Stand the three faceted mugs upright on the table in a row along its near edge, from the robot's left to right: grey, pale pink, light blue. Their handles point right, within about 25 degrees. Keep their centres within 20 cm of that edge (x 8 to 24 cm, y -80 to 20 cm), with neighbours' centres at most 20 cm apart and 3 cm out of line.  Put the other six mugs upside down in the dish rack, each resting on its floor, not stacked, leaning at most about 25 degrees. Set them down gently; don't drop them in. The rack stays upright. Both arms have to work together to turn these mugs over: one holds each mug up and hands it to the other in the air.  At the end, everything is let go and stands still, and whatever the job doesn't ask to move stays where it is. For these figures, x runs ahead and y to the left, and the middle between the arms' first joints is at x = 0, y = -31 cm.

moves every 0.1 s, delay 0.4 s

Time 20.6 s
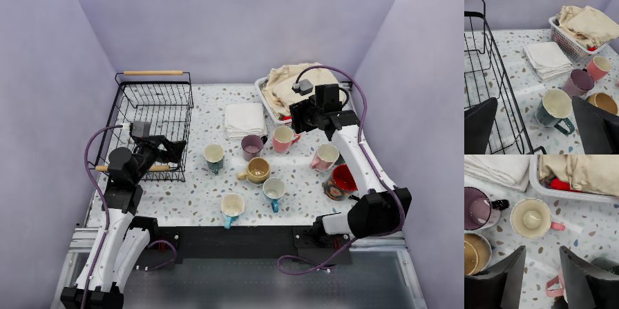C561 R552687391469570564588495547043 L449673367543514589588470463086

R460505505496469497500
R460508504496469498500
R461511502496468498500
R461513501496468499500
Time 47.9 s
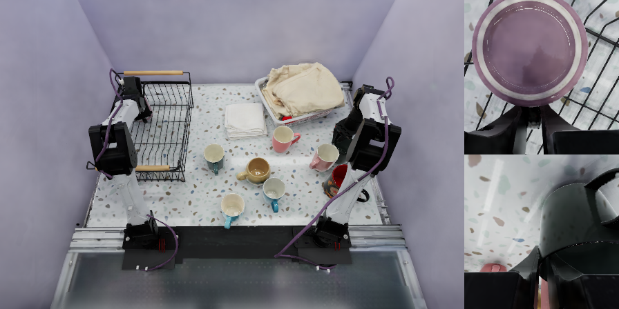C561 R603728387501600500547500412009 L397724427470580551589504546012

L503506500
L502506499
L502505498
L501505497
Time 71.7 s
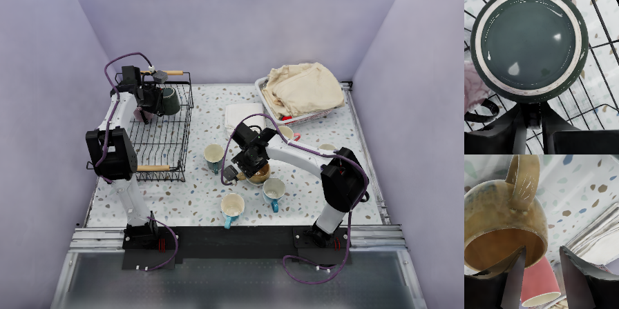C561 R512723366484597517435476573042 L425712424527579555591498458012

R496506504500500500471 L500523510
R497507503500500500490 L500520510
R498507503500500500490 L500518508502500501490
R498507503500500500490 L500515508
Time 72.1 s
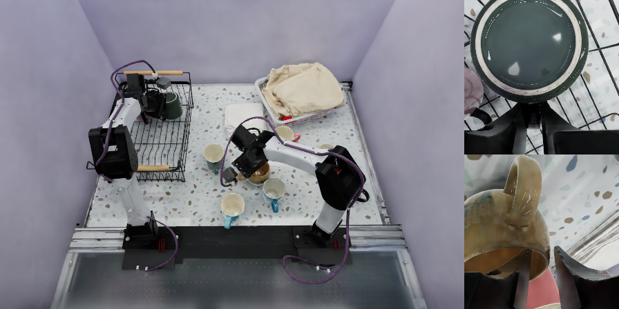C561 R512725367483597517435476573020 L425718424527579555591499458012

R500501503499500499490 L500512508
R502495502499500498490 L500510507
R504480501498500497490 L500509507500500501528
R506466501497500496490 L500509506500500501528
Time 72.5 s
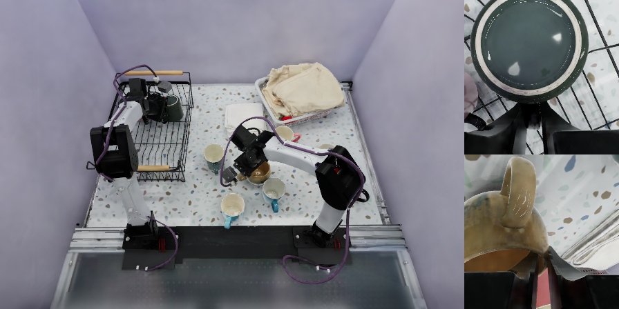C561 R512725367483597518436476572011 L425723424527578556591499458012

R505451502 L500509506500500501525
R503439505501500500490 L500511503
R504440504 L500511503
R503442506505500502490 L499509499497500501500
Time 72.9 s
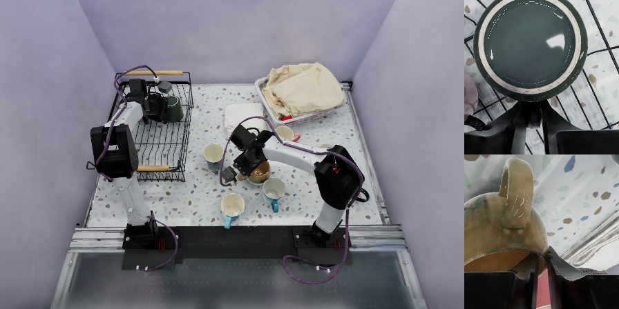C561 R512725367486598515435479573011 L425723426527577557591500458037

R502442509507500504490 L498503495497499501500
R500440514510500506490 L498496492497499501500
R496435522516500510490 L497484486496498498540
R493432529521500514490 L497473480495497495540
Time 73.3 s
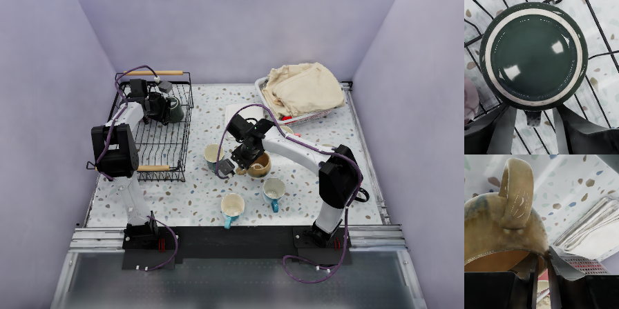C561 R510713368485598516435478573011 L426724426527577557591499458039

R491432532524500517490 L498459476494494490534
R487430536527499520490 L502446474494492486509
R482429540528497523490 L504439475495490482505
R478430540528495525490 L507440474494489480500
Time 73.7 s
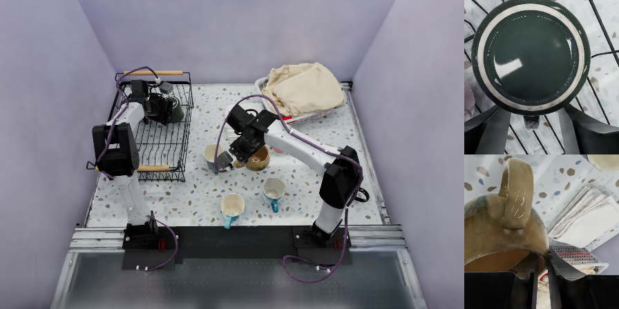C561 R508703371482596520436473572011 L426726426528579555591498458064

R477434539527494525490 L513449472492489478500
R475437536527492525490 L518457471490490478500
R474437534527490525490 L521461471489491477500
R474434533528489526490 L523461472489491477500
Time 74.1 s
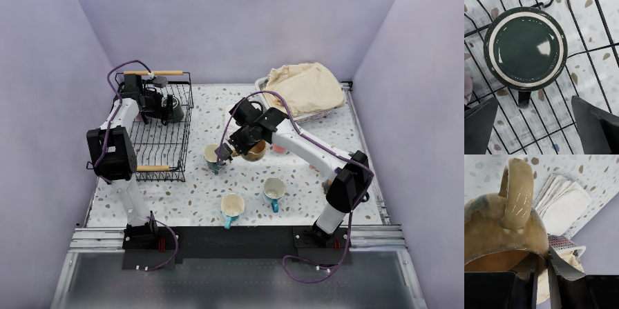C561 R505692378469589535440454566011 L427714423533576555592487464085

R475429532529489526490 L525461473489492477500
R481432525526491522490 L519468478492494483500
R481428523527491522490 L521468478492495483500
R481426520528490523490 L523469477491495482500
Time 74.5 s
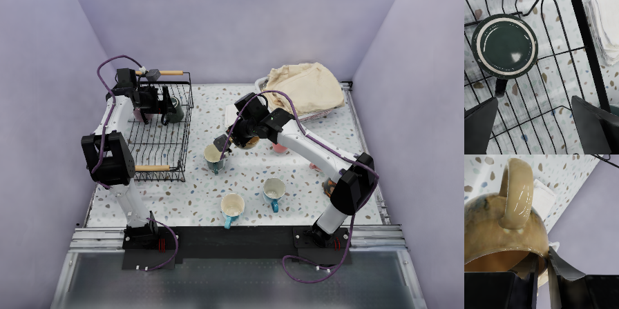C561 R498686387453576546446435553011 L433703418544572554590464475085

R482424520529489525490 L527467475490495480500
R487427516526491522490 L522472477492496484500
R487423513528490522490 L525473476491497484500
R490425509525492519490 L518482479492498488500
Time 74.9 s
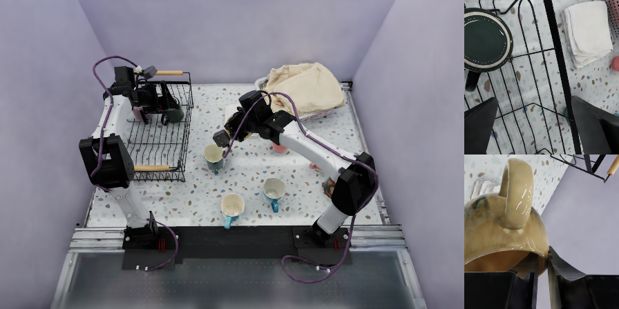C561 R494682392443565550451424543011 L438697415551569552585450483085

R489422508527491521490 L521482477490498486500
R493426506524493518490 L515487479492499489500
R493422505527492520490 L519483476490498486500
R496425503524493518490 L515485479493499490500
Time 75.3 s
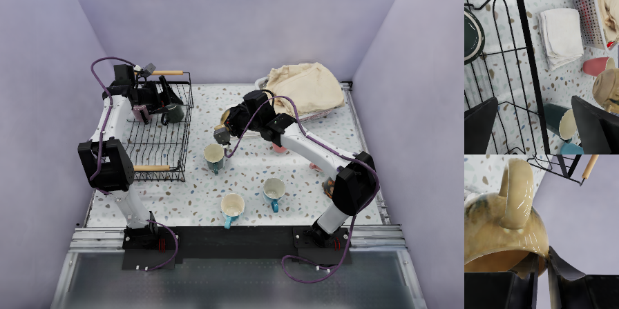C561 R490679396432552552458415531011 L444689413559563551576436491085

R497428502523494516490 L511488482495499493500
R497423502525493518490 L515484481494499490500
R498426501524494517490 L512487482495499492500
R499423499527493520490 L517482479493499488500
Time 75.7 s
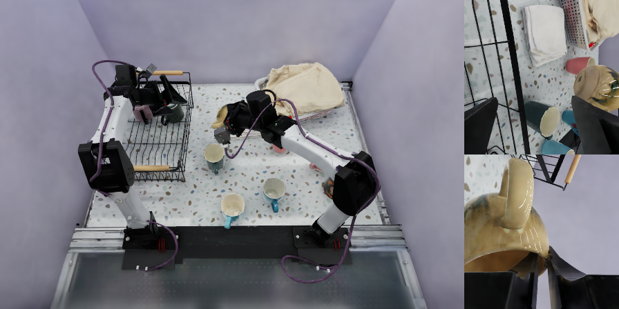C561 R488676397427545552463410525011 L448687410563560548570429496085

R500425499525494518490 L513484482495500490500
R501425498523495516490 L509486484497500493500
R502426498521496514490 L505490487498500496500
R503428498520497513490 L503493489
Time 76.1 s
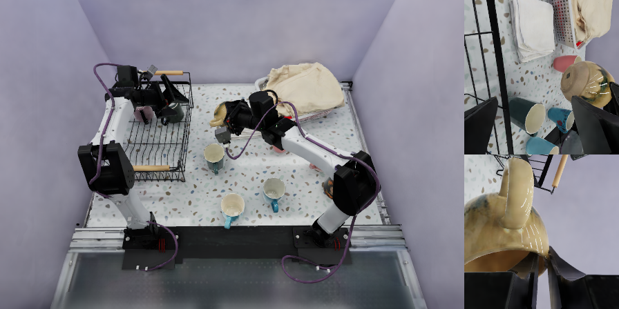C561 R487674398422537551467407518011 L452685408567558546565424502085

R503424497524495517490 L510487484496500492500
R503425497524495516490 L510488484496500493500
R503424495526494519490 L516481480494500488500
R502429492526492520490 L519477480493499485500
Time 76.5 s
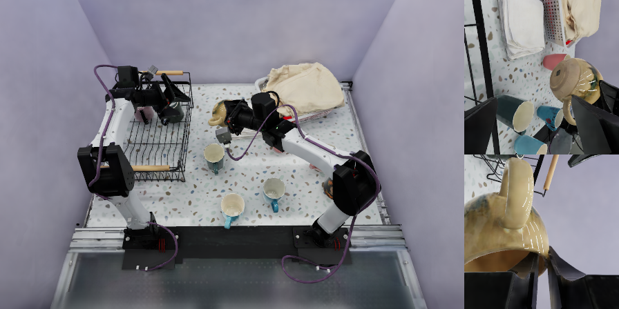C561 R486672398419532550471405514011 L454683407570555546560420505085

R502438489525490521490 L521475477490499482500
R504443487524490521490 L521472475489499480500
R505444486523490522490 L520469475489500479500
R506445484522489523490 L518469474489500479500
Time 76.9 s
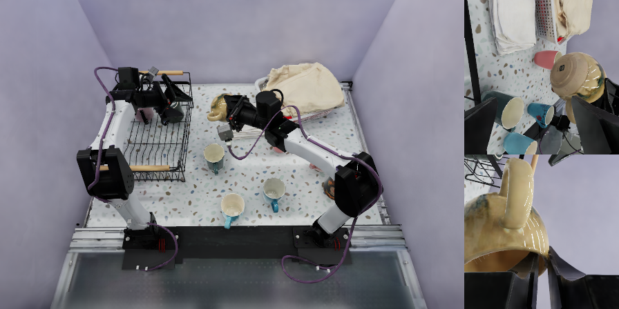C561 R486664397415518549480402502011 L458679403574551544553415509085

R507448483520489523490 L516469474489500479500
R507453484518489522490 L513472476489501481500
R507459487516491519490 L509477480491501484500
R507467489513492516490 L507481482492501487500
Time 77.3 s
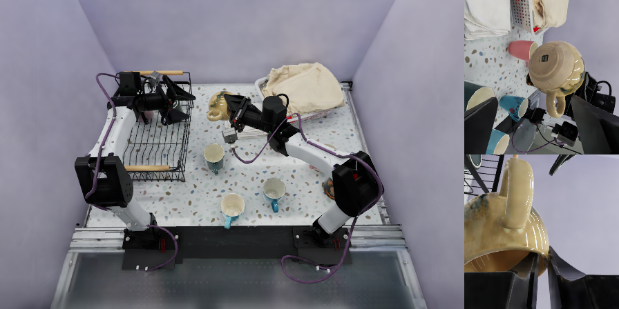C561 R486661395410503543493401491011 L464672397582541540536409519085

R507472491511494513490 L505487483493501490500
R508475492509495512490 L505490483494501491500
R508477494508497510490 L503492486496501493500
R507481496507498508490 L502495489497501495500
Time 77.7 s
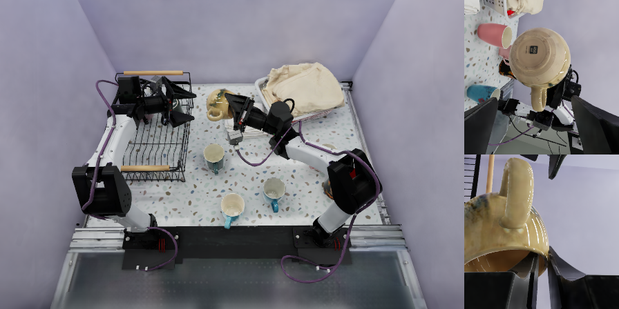C561 R487657392407489534506401485011 L467666392587531537522406527085

R507483498506500507490 L501496491498501497500
R507486500506500506490 L501499492
R507488501505501505490 L501500491498500499500
R507487502505501505490 L501501492
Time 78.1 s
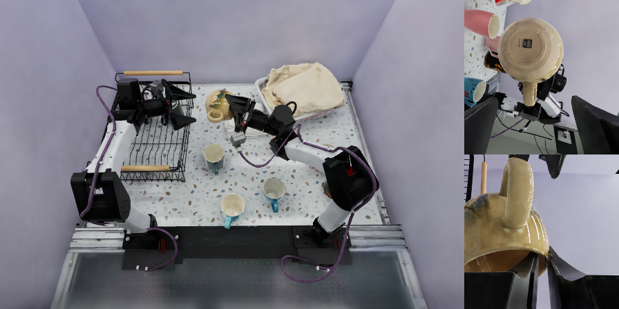C561 R487656390406483529513402484011 L468663388590526535514406532085

R507484501505502505490 L500501494
R506482500506502505490 L500501495
R506481500506502505490 L500502496
R507481500507502505490 L500502496
